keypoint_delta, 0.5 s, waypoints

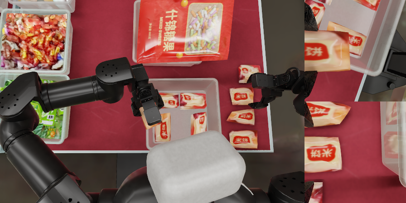R 417 1050 218, -31 95 0, 0 0 100, 89. L -12 962 127, 10 95 -29, -94 0 -33, 64. Camera 1124, 0 99 17, 100 0 0

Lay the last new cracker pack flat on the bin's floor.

R500500500500500495500501504 L647512455472500529471501463
